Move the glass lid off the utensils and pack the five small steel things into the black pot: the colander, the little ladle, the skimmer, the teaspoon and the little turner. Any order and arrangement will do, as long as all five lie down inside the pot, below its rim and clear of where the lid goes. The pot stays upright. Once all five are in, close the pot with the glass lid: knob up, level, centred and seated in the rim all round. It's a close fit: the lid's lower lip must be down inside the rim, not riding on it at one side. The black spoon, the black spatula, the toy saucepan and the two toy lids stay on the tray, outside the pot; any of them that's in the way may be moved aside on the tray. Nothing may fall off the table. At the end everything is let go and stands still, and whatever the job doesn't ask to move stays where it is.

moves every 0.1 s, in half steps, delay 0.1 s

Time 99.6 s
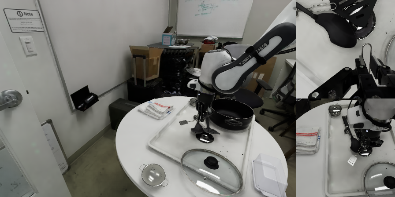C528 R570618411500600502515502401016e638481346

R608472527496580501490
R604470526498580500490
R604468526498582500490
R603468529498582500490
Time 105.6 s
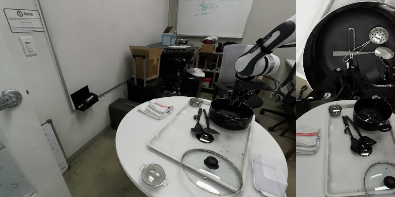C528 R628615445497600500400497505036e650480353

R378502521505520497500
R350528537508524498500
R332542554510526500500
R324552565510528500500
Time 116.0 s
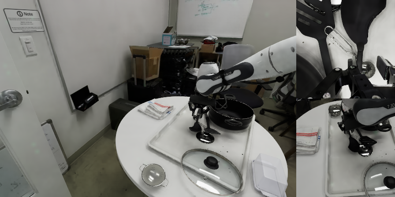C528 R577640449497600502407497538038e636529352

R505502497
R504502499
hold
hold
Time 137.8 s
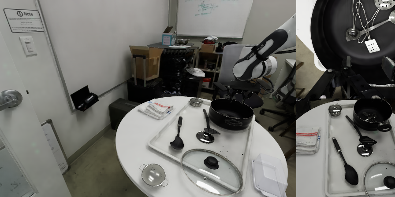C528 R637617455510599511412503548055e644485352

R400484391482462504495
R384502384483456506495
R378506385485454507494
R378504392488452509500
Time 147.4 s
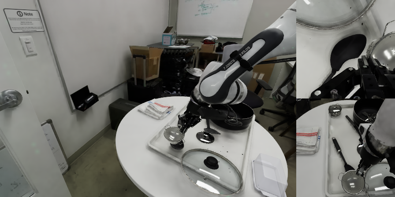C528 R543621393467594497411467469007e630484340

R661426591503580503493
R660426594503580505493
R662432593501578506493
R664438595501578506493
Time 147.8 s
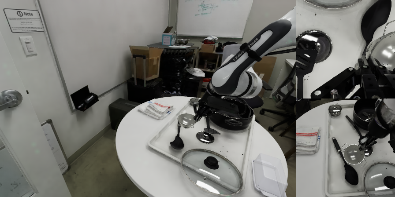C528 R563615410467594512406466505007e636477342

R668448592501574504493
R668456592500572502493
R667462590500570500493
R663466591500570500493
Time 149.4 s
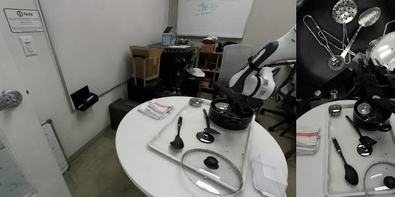C528 R628631453491593534451466580007e645492355

R504528520507504503493
R504520518507504505493
R505514515507504505493
R509512514507504503493
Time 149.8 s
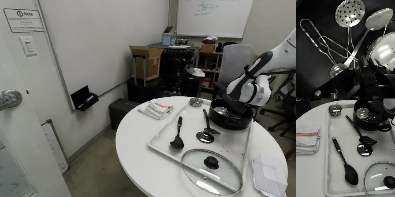C528 R628639454491593535451465580007e645499358

R511502512505504503517
R511492512505504503517
R510488508505504503517
R510486508505504503508
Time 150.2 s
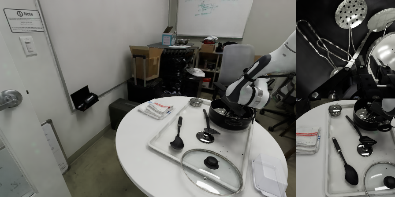C528 R628642455490593536451464580020e646502359

R511484506
R511484506
R511484504
R506486501
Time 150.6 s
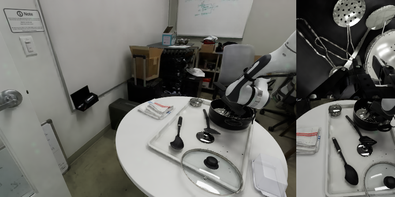C528 R628641456490592537453463580024e646503359

R502488498
R499490496
R499492494
R501494494
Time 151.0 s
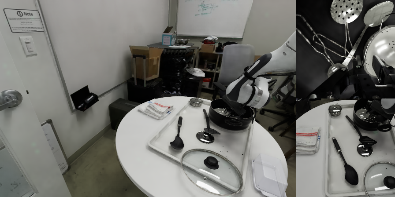C528 R629640457490592538453462580024e647502359

R502498491
R504500491
R504500491
R503500493
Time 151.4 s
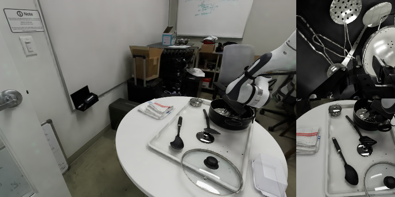C528 R629640456490592538453462580024e647502359

hold
hold
hold
hold
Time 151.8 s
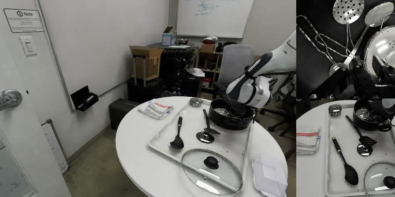C528 R629640456490592538453462580024e647500359

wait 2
R501482494
R502464489
R503420487
R503382487
R498354480
R494344471
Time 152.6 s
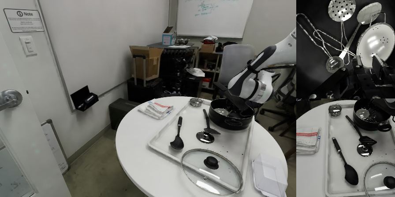C528 R629630456490591539453461579024e647493357

R473372434
R454404404494502499500
R431446366492504500500
R416476342494504499500
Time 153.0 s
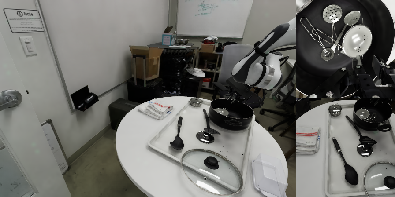C528 R624611449489591539451461578024e644477347

R408488334496506499500
R409490338500506498500
R408486344502506500500
R410482350502506500500
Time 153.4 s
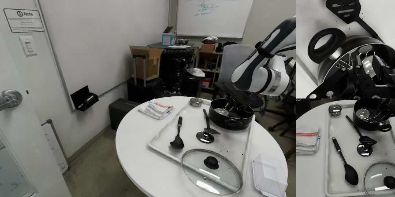C528 R608610424489593536451464579024e636469334

R409480356502506500500
R407478359504506501500
R402478360504504501500
R400480360
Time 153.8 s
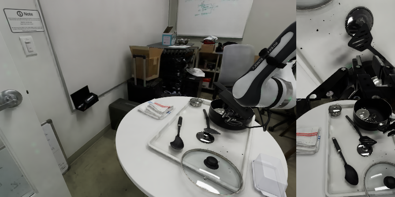C528 R594609400490593535450464579024e626466317

R415484386498480492505
R428490407493460485505
R448494442487444480509
R462494467485434479506
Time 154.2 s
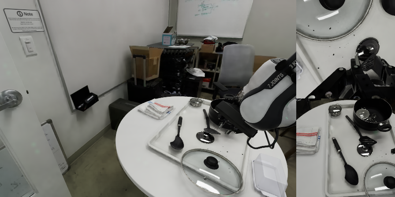C528 R581609379490594534439468572030e621465299

R470492484483428479510
R470488486482424482505
R468486485482422485509
R463488481481422488505
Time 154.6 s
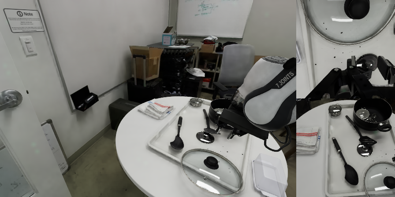C528 R579610373492597523414481548041e623463299

R459490482481420490511
R460492484482420492506
R459496489483418496510
R461500490483420498505
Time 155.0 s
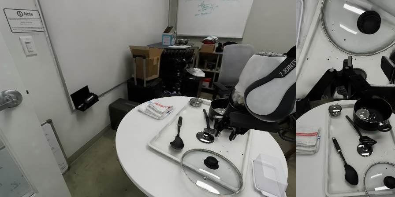C528 R577610369491599512402490516052e626460304

R461504490484420500509
R463508492484420500505
R463516492484424501508
R464524494484428503505
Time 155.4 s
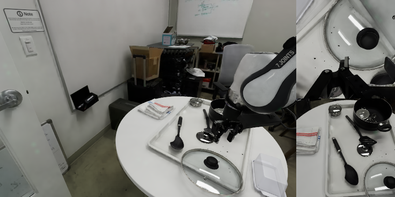C528 R574611364491600498405490472062e630459312

R465540498487440505506
R467558501491452504500
R471562508494470501500
R474562512496482499500
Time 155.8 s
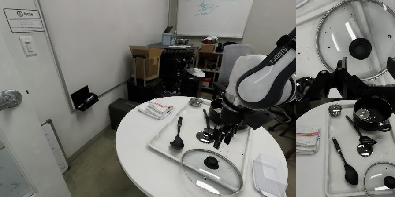C528 R572613360490599489416486447068e631460317

R475546518500492498500
R476532522
R478520523
R479514525
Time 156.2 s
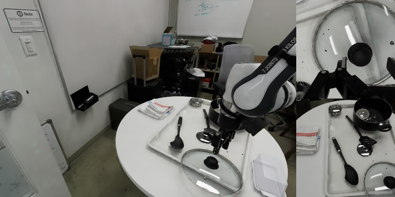C528 R571619359491599487420485442068e629464320

R481514525
R484514522
R489512517
R496508509
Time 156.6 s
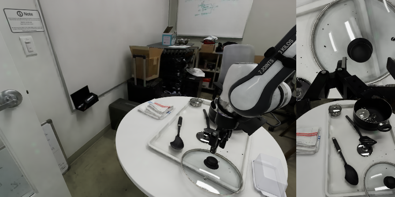C528 R569620361491599488421485441068e628466321

R498502502
hold
R501494496
R503494495
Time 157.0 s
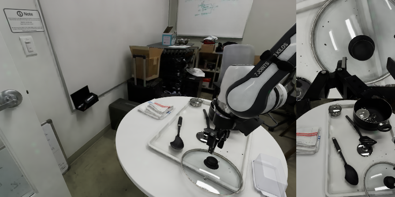C528 R568622362491599488420485441068e627468322

R503494495
R503494497
R503494497
R503494497
R503494497
R503494497
R501508496
R501522494
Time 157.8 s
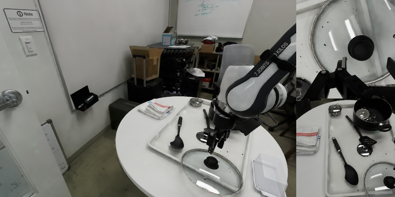C528 R568621362491599488420485441068e627468322

R500542492
R498560490
R494570491
R489574496
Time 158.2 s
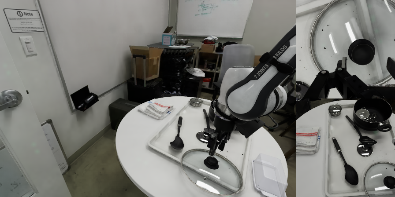C528 R569624360492599486420486441068e626469322

R482568504
R479560509503502505500
R480548511503502505500
R480540511501502506500
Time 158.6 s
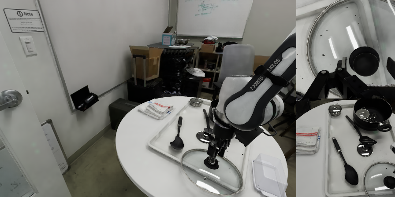C528 R570630358494599486421487441068e624473324

R482532512502502508500
R482528512502502508500
R484526512504502507500
R486524511503502505500
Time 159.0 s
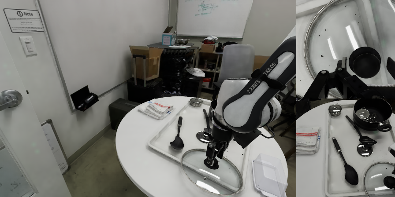C528 R569633359494599486420486441068e623475325

R486522509503500505500
R486522509503500505500
R487522507503500505460
R489520506503500505460
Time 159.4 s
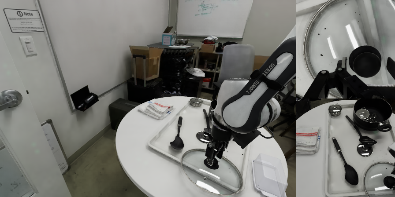C528 R568633359493599486420486441067e623476325

R493516506501500504460
R497508505500500502460
R497500503500500502460
R500500500500500500460
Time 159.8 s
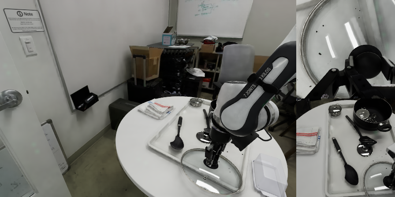C528 R567636360491599487420486441047e622478326

R500500498500500500460
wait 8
R500482498
R500464498
R500426500
R500390500
R502340500501504496490
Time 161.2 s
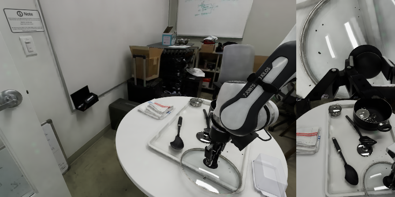C528 R566635360491599488421485441046e623477325

R512302497502506489490
R527294500501508487490
R539300502501508485490
R568342528501510487490
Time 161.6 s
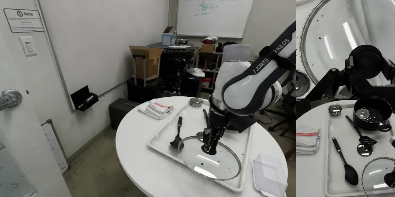C528 R563615363492599490420487441046e627466319

R591384558501508487490
R615426595501508487490
R627454620500508490490
R630466635500504490490
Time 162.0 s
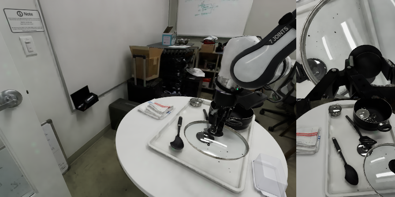C528 R571601372495600492418491444046e634457316

R627468640498502492490
R620468644498500492490
R608468646499500494490
R605472649500500492490
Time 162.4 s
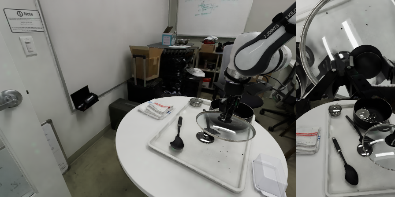C528 R589600393497600492416493446046e639457324

R603476649500500492490
R603478651500500492490
R603478653498500492490
R604478655498500492490
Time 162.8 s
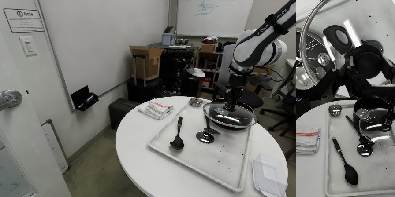C528 R604599414497600493415494447046e643461333

R606476657498500490490
R601476652500500490490
R597476644500500490490
R582490621500500490490
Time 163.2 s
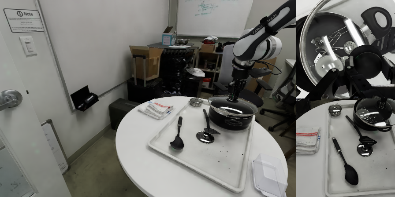C528 R619599436498600494415495448046e646469343

R569504601498500490490
R548524569498498490490
R532540544498498492490
R518534525498498492490
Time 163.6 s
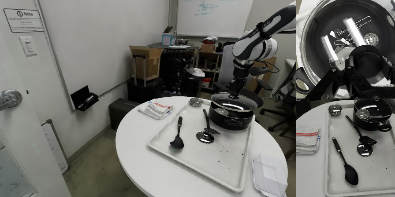C528 R627603449499600494415496448046e649478351

R510522516499500494490
R508498517
R508480519
R510470518
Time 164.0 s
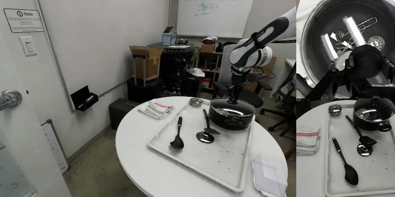C528 R628611449501600492415497447046e648484354

R512466518
R513470512
R515476503
R510484492
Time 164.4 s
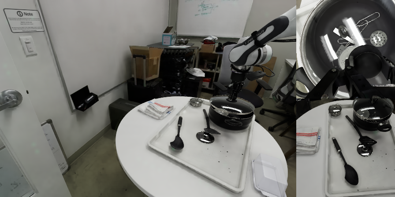C528 R628609453501600495415498447046e649484354

R505490487
R501496485
R499500488
R500502490
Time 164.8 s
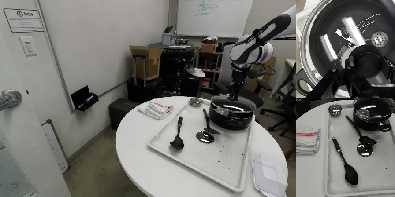C528 R629607452502600494415498448046e649483354

R498502492
R499500494
R499500496
hold
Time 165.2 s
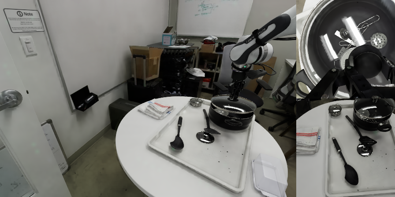C528 R629608452502600493415498448046e649483354

hold
hold
hold
hold
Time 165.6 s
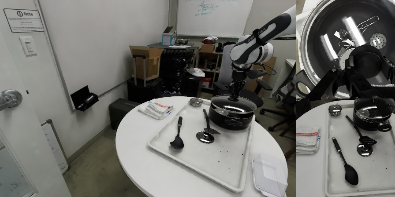C528 R629607451502600493415498448046e649483354

hold
R502510502
R502518500
R502526500
R501532504
R498536509
R496538511
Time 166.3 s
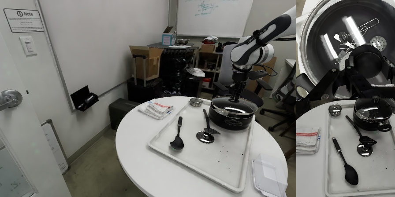C528 R630609449503600492414498448046e649483354

R496534517
R495530522
R493526526
R492524530507498503490
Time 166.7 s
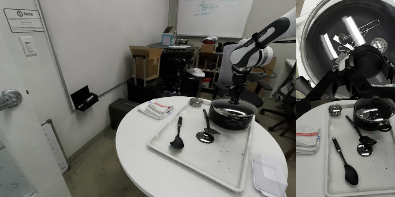C528 R630611449503600492415498448046e649484354

R492526530509498504490
R492530528513498505490
R495532522513500505490
R497534513511500506490
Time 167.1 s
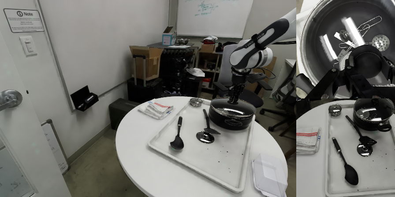C528 R629612451503600495415500448046e648484354

R498530509507500505490
R497526507505500505490
R495520507503498505490
R493520508
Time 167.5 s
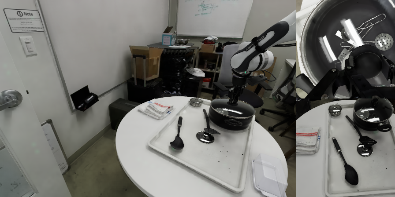C528 R630615451502600498415501448046e648485354

R495518505
R495518505
R495518505
R495518505
R495516505
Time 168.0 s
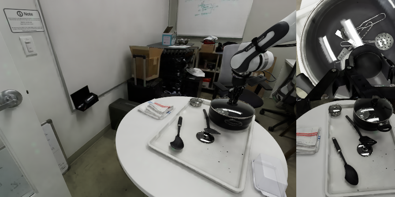C528 R630615451502600499415501448046e648485354

R497514505
R497508505
R497506505
R497506505
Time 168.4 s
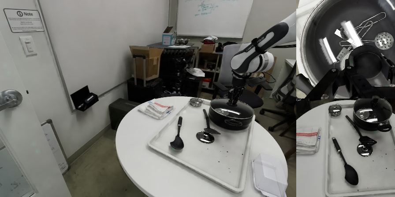C528 R629616451500600499415500448046e649485355

R497506505
R497506505
R497506505
R497506505
R497506505
R497506503
R497506503
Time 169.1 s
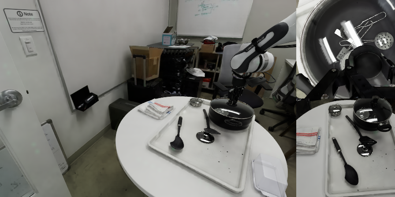C528 R629616451500600499415500447046e649485355

R497506503
R497506503500500500520
R497506503500502500520
R498506502500502498520
R502504500500500498513
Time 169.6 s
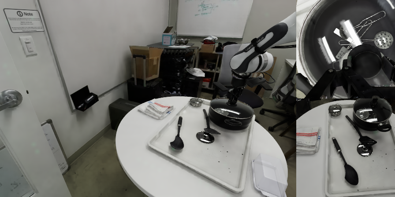C528 R628617452499600499415499447057e649486355

R508498498
R508492498
R508490498
R508490498
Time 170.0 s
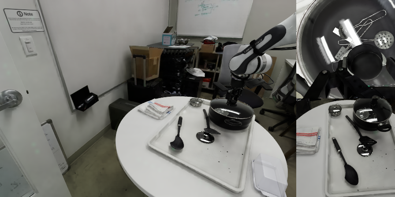C528 R628618452499600499415499447066e648487356

R507492496
R507492494
R505492493
R503492493
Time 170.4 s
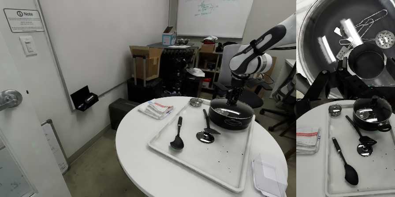C528 R629618453500600500415499447066e649487356

R504474491
R508454488
R511414483500502498513
R515382474498502498513
